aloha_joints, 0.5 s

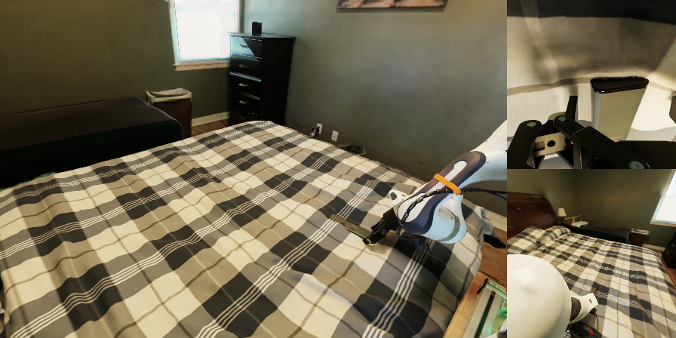R joints -72 50 24 -141 -17 200 -51, 410 -254 24, 42 8 -90, -16 99 2, 85. Camera 180 543 713, 65 -56 -52, -63 -78 5
[-1.260, 0.872, 0.418, -2.468, -0.296, 3.483, -0.897, 1.00]

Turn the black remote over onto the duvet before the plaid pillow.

[-1.231, 0.888, 0.397, -2.448, -0.286, 3.490, -0.912, 0.37]
